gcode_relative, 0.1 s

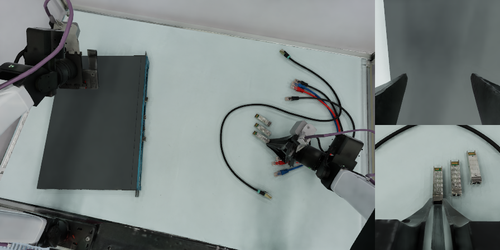R 373 -254 23, 43 83 -36, 88 -47 -3, 13. L 425 340 137, 59 21 -78, 19 -97 -12, 88. Camera 155 -39 752, 29 7 -95, 20 -98 -1

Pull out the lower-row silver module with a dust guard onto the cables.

T1 G91 G1 X0.0 Y0.0 Z0.0 A0.0 B0.0 C0.0 S0.0
